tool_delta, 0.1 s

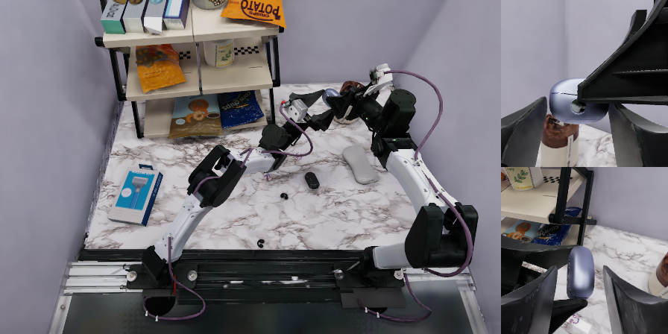R 259 660 625, -51 3 86, 85 16 50, 50. L 236 682 627, 67 -60 44, 55 -1 -84, 63. Camera 959, 1 86 50, 100 -1 0

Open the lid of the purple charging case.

R504500500500501500493 L500500500500500500459
